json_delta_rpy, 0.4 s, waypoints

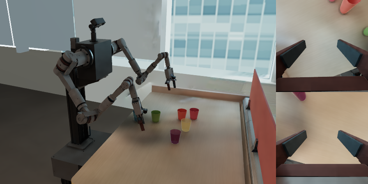R 608 -386 184, 24 9 -97, 35 -94 0, 78. L 602 388 182, 25 -9 -96, -34 -94 0, 78. Base. Head 0 56. Camera 1067 -1655 911, -34 88 -34, 93 36 0

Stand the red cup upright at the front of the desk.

{"right": {"position": {"x": 0.0, "y": -0.2, "z": -0.1}, "rotation": {"roll": 0.2, "pitch": -0.6, "yaw": -0.2}}, "left": {"position": {"x": -0.2, "y": 0.0, "z": -0.4}, "rotation": {"roll": -0.3, "pitch": -0.2, "yaw": 0.3}}, "base": {"forward": 19.6, "left": 1.0, "turn_left": 0.0}, "head": {"pan": 0.0, "tilt": -0.1}}
